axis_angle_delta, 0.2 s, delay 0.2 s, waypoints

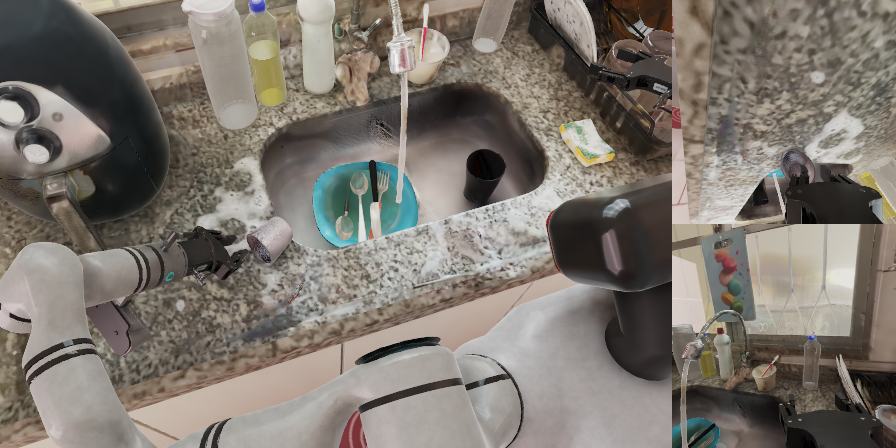R 423 -330 338, 93 24 -28, 25 -97 -1, 64. L 348 350 211, 39 -56 -73, 90 40 18, 26. Camera -38 304 869, 49 -16 -86, -31 -95 0

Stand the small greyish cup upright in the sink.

left position: 0.4 0.4 -0.5; rotation: -0.60 0.50 0.62 3.2; gripper: 2.7
